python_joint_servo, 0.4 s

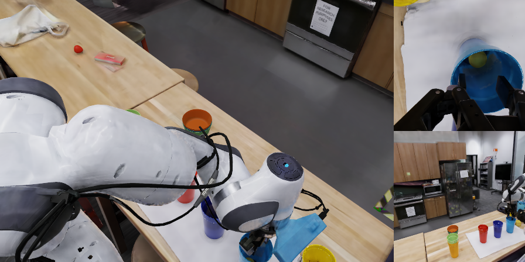R joints -5 -14 -37 -151 -12 140 -110, 315 -272 159, 1 1 -100, -98 22 0, 44. Camera -75 -370 972, 55 42 -72, 61 -79 0
arm.servo_j([-0.091, -0.242, -0.647, -2.640, -0.214, 2.444, -1.917])
arm.gripper.move(0.044)

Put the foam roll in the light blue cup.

arm.servo_j([-0.143, -0.461, -0.560, -2.547, -0.281, 2.139, -1.842])
